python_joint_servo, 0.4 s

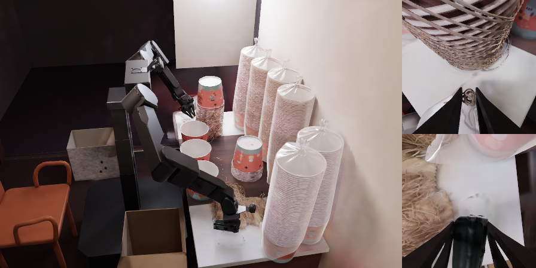R joints -45 73 81 -74 -94 -12 39, 369 -568 67, 23 -8 -97, -22 -98 3, 52. L joints 37 -78 -92 97 42 -7 7, 296 367 60, 50 -48 -72, -79 -59 -15, 22. Camera 80 -1607 1277, 11 82 -56, 99 -13 0
right.servo_j([-0.791, 1.271, 1.417, -1.287, -1.635, -0.211, 0.686])
right.gripper.move(0.052)
left.servo_j([0.641, -1.358, -1.603, 1.684, 0.737, -0.118, 0.123])
left.gripper.move(0.022)

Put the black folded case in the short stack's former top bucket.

right.servo_j([-0.843, 1.429, 1.397, -1.690, -1.546, -0.223, 0.701])
right.gripper.move(0.041)
left.servo_j([0.683, -1.552, -1.570, 2.084, 0.850, -0.042, -0.156])
left.gripper.move(0.009)
